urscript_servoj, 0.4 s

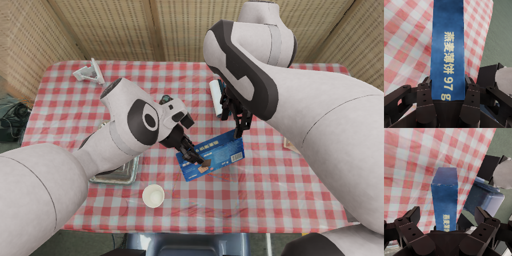R joints 3 20 7 -99 8 87 35, 488 -130 231, -55 7 -83, -80 -34 49, 84. L joints -9 5 -10 -135 -52 125 30, 413 -33 174, -24 -61 -75, -77 -35 53, 42. Camera 235 -27 863, 36 2 -93, 5 -100 0
servoj([0.0520, 0.3462, 0.1181, -1.7272, 0.1311, 1.5125, 0.6033]) # right
rq_move(2) # right
servoj([-0.1643, 0.0803, -0.1808, -2.3604, -0.9090, 2.1762, 0.5171]) # left
rq_move(128) # left

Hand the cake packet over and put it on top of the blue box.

servoj([0.0629, 0.3654, 0.0654, -1.7141, -0.0357, 1.5651, 0.7039]) # right
rq_move(1) # right
servoj([-0.1318, 0.0216, -0.1458, -2.4335, -0.9476, 2.1852, 0.5231]) # left
rq_move(248) # left
